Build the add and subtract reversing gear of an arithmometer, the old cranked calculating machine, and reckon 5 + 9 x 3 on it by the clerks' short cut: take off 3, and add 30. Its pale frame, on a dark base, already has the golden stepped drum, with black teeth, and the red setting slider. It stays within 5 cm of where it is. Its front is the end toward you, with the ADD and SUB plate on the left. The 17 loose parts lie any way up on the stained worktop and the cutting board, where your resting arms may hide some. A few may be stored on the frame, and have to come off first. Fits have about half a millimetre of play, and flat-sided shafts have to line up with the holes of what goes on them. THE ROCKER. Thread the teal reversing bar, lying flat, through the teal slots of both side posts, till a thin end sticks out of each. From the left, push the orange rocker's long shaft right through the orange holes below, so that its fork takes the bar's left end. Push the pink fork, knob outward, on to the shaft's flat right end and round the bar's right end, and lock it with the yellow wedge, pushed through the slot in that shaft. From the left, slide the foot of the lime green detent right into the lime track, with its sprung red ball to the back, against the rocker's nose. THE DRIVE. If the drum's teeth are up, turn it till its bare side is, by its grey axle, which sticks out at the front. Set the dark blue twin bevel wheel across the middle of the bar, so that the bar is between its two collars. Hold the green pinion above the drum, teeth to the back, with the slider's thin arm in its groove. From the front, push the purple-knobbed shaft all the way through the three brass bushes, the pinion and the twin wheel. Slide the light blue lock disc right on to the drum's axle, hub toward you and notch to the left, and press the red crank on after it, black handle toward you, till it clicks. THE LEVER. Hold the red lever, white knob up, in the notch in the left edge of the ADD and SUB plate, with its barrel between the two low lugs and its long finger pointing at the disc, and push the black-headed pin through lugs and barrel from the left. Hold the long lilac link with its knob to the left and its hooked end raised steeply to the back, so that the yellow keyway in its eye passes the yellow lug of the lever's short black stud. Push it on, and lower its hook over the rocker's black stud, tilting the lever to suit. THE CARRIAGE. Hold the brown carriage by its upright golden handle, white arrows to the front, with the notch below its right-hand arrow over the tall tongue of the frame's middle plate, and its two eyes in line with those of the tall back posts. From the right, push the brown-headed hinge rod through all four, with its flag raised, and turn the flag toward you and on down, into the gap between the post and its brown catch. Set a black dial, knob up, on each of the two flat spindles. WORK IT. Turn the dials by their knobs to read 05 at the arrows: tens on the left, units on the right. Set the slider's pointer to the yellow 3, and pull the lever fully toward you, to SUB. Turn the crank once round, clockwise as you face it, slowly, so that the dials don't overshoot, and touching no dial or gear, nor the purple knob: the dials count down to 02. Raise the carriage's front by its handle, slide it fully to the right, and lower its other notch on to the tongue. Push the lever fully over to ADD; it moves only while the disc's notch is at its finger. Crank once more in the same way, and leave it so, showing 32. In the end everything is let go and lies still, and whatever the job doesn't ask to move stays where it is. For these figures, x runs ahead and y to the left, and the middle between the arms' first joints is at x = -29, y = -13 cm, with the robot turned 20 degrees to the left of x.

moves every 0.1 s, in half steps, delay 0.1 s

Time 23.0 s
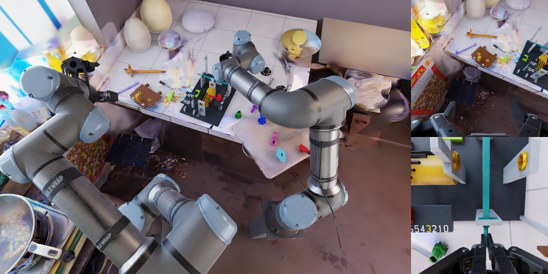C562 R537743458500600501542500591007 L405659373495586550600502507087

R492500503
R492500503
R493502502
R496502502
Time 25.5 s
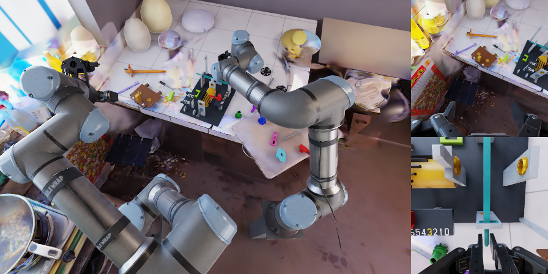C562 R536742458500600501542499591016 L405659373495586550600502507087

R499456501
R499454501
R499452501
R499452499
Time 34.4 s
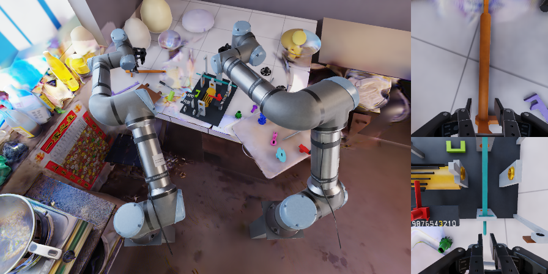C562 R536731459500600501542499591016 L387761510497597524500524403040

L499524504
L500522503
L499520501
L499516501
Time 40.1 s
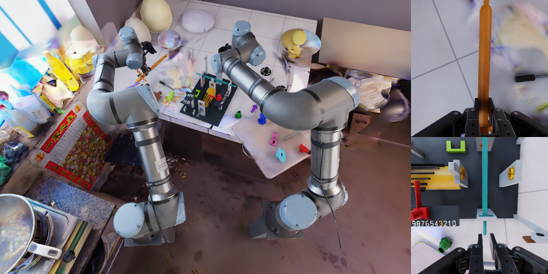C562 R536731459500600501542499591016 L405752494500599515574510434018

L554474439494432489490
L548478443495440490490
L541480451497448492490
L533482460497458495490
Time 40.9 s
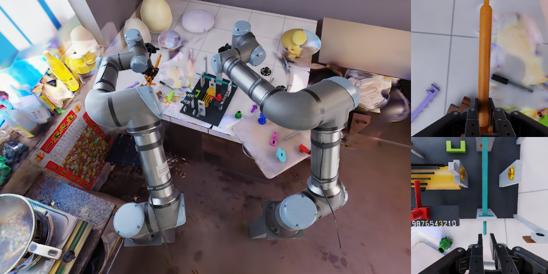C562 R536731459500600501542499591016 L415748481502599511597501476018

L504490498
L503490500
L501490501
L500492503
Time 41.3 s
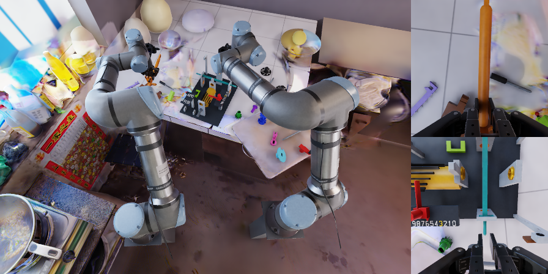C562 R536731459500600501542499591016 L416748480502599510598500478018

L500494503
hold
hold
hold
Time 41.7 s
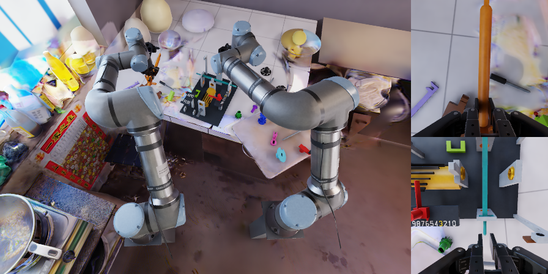C562 R536731459500600501542499591016 L416747480502599511598501478018

hold
L501504501
L506504505500494497490
L515508510500484497490
L525512517498474496490
L535518523494462495490
L546520530493452493490
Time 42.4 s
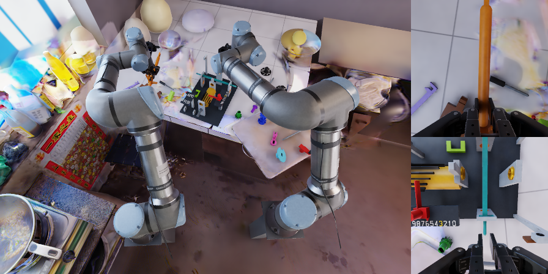C562 R536731459500600501542499591015 L418747482502599511599500483018

L556524533491444492490
L563526537491436492490
L570530538491430492490
L576532538491426492490
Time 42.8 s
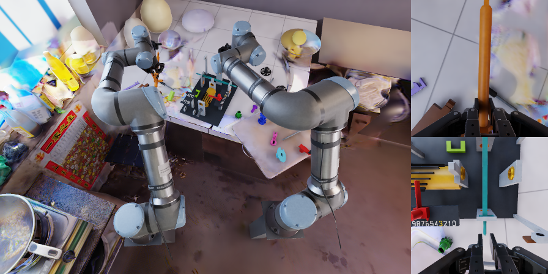C562 R536731459500600501542499591015 L424749486503600509600497505018

L580532536490424494490
L581534535490422494490
L581534532488424495490
L580534528488426495490
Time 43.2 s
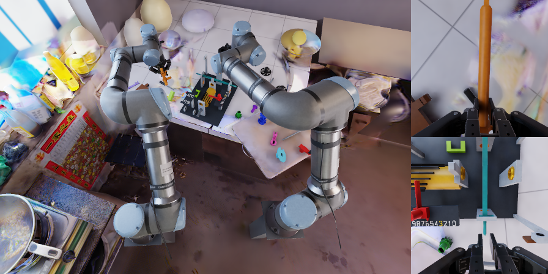C562 R536731459500600501542499591015 L433752490504600506593495536018

L575532524490432496490
L569530519490438496490
L560528513491446498490
L549524511493456499490
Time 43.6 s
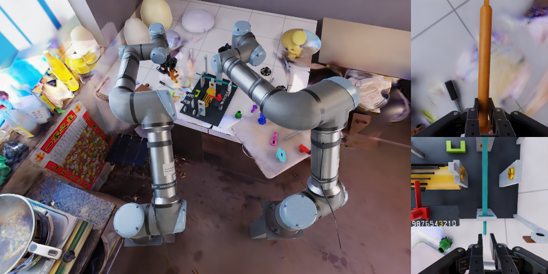C562 R536731459500600501542499591015 L442755494504600503579495561018

L536520508494468500490
L523514504496478499490
L513510501497488500490
L507508498499494499490
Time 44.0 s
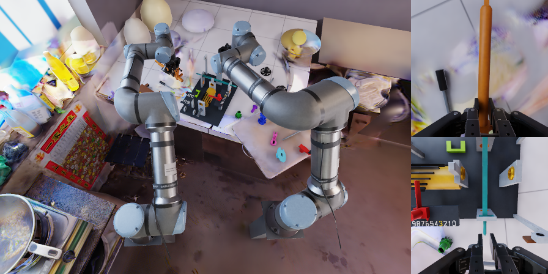C562 R536731459500600501542499591015 L447757495504600502570496572018

L504508498
L501508499
L501506499
L501506499
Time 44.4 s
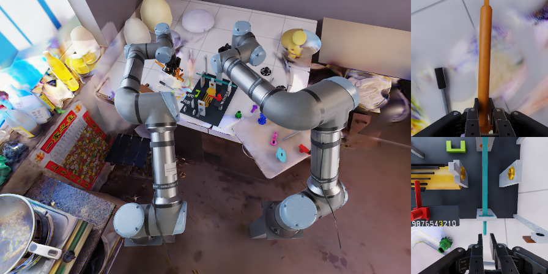C562 R536731459500600501542499591015 L447757495504600501568496573018

L501504499
L500502500
hold
hold
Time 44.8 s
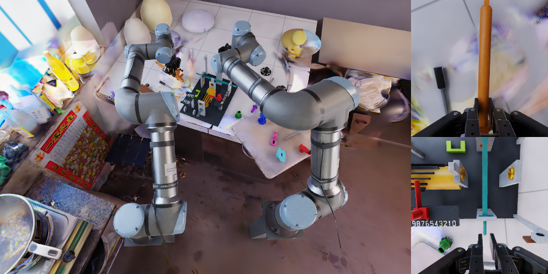C562 R536731459500600501542499591015 L448758495504600501568496574018

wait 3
L500504500
L500508500
L500514500
L499518499
L499520499
L499518499
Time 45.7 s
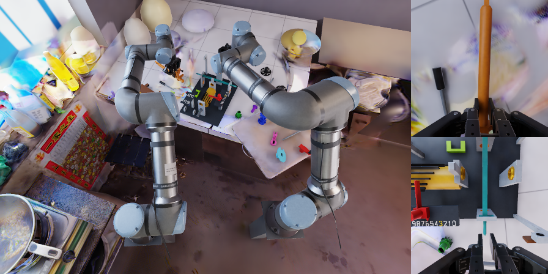C562 R536731459500600501542499591015 L448759495504600501568496573018

L499516499497498500490
L499516499
L499514499
L500512500
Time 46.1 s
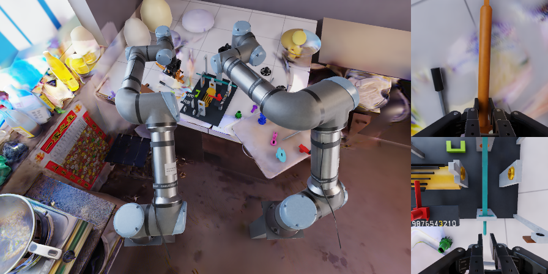C562 R536731459500600501542499591015 L448761495504600500568497574018

L500510500
L500510500
L500508500
L500508500
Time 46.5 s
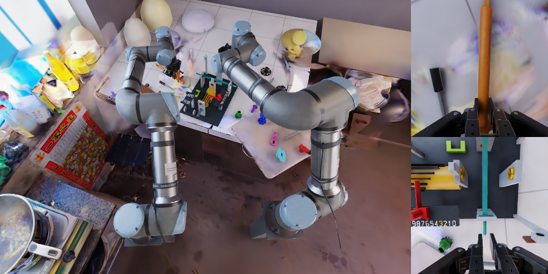C562 R536731459500600501542499591015 L448762495504600500567497574018

L500508500
L499510499
L499510499
L499512499
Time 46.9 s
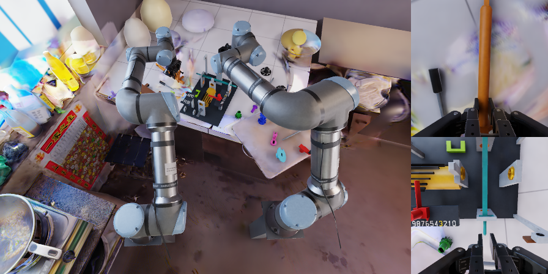C562 R536731459500600501542499591015 L448763495504600500567497574018

L499510499
L499510499
L499508499
L499508499
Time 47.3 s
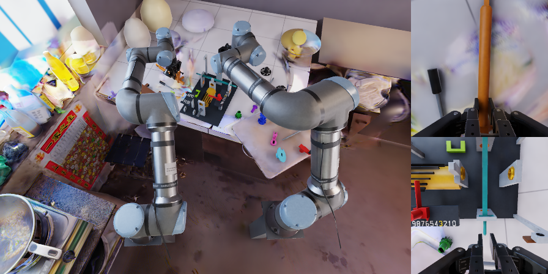C562 R536731459500600501542499591015 L448764495504600500567497574018

L499506499
L499504499
hold
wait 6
L500500500500500500514
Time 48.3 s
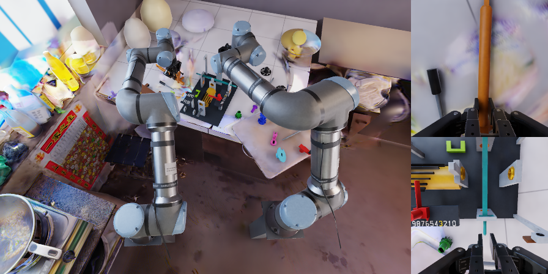C562 R536731459500600501542499591015 L447764495504600500567497574018

L500500500500500500512
L500500500500500500512
L500500500500500500512
L500500500500500500505
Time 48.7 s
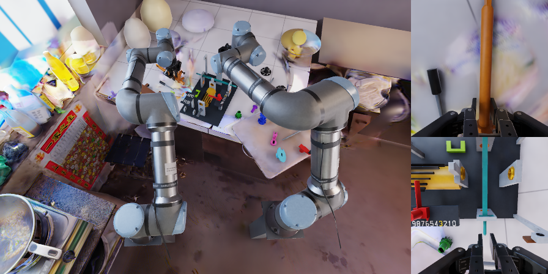C562 R536731459500600501542499591015 L447765495504600500567497574027

hold
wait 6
L500488500
L500476500
L500464500
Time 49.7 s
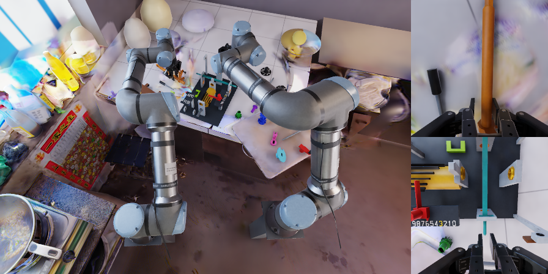C562 R536731459500600501542499591015 L447765495504600500567497574030

L499456501
L499446501
L499444501
L499442501
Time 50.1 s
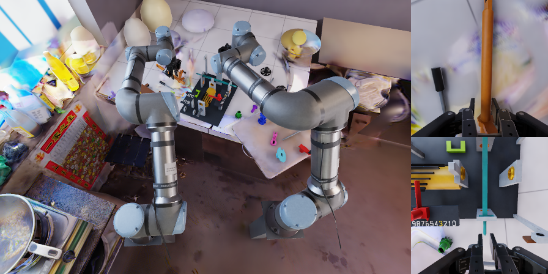C562 R536731459500600501542499591015 L447761494504600499567497574030

L497444503
L497456503
L497468503
L497478503
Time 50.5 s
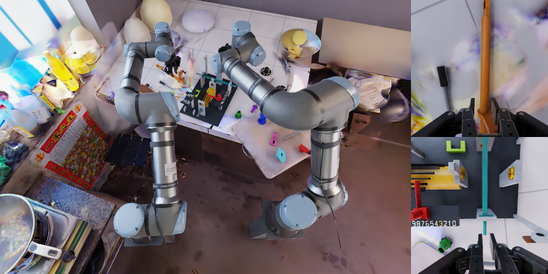C562 R536731459500600501542499591015 L447756494504600499567497574030

L499484501
L499488501
L499492501
hold
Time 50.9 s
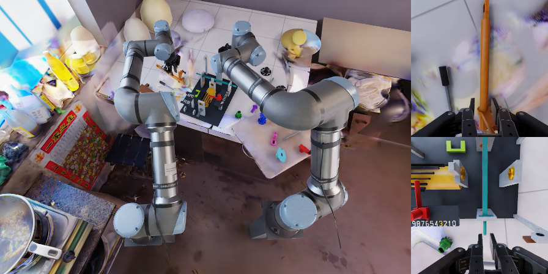C562 R536731459500600501542499591015 L447753495504600500567497574030

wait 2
L500504500
L501504499
L501504499
L501504499
L501504499
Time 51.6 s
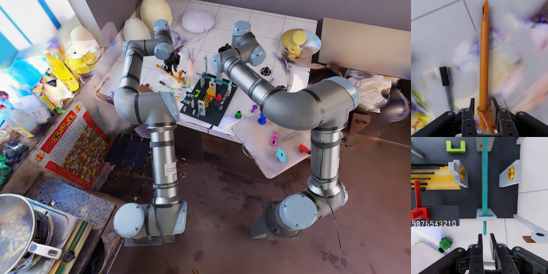C562 R536731459500600501542499591015 L447753495504600500567497574030

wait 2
R537500509500506500500
R609500525500518500500
R646500531500524500500
R629500526500522500500
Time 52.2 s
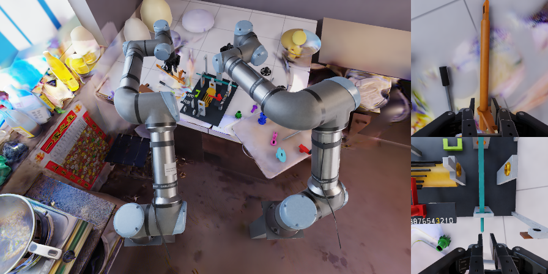C562 R540731460500600501545499590015 L447753495504600500567497574030

R593500519500516500500
R553500510500508500500
R527500505
R513500503
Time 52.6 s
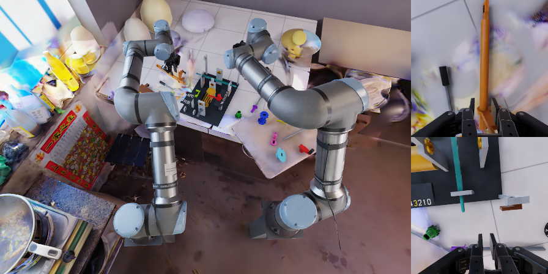C562 R553731462500600501551499586015 L447753495504600500567497574030

R506500502
hold
hold
hold
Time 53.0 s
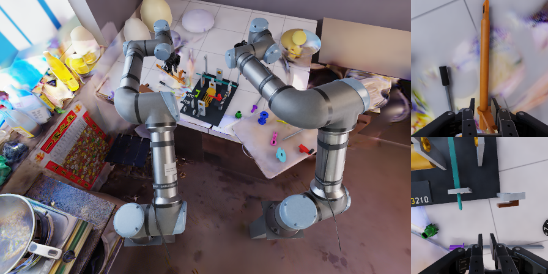C562 R554731462500600501551499586015 L447753495504600500567497574030

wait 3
L503490497501500501500
L504478496503500505500
L507468493505502507500
L509456490506502508500
L511452491506502508500
L512452489508500509500
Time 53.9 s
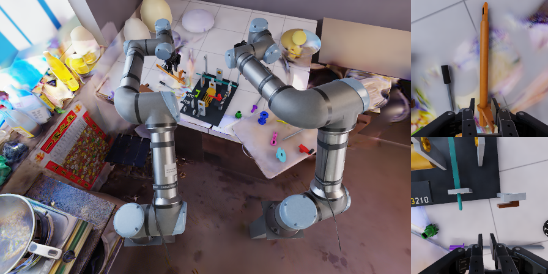C562 R554731462500600501551499586015 L448750494502600501568498574030

L513452488508500509500
L515452486508500512500
L516452485508500512500
L516452485509500514500
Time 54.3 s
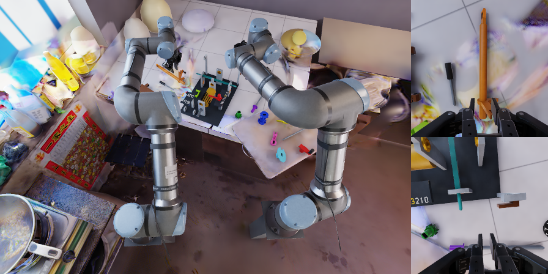C562 R554731462500600501551499586015 L449745493498600504568498573030

L516452485509502514500
L515456486509502511500
L519470482511502512500
L523482477512500513500
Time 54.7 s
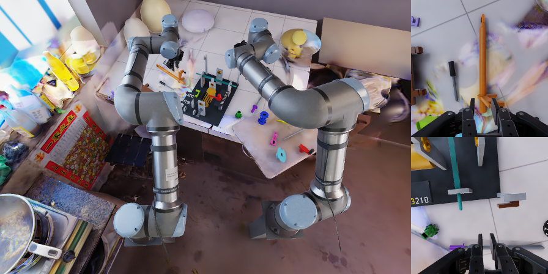C562 R554731462500600501551499586015 L451740491493599508568499573030

L527494473514500515500
L532502470515500516500
L534506468517500517500
L525504474514500515500
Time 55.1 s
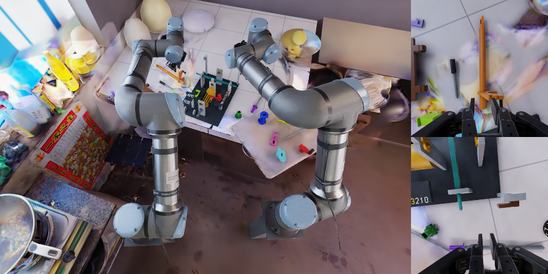C562 R554731462500600501551499586015 L454739488487598513568500573030

L524508476512500513500
L523512477512500513500
L523516477512498513500
L523518477512498513500
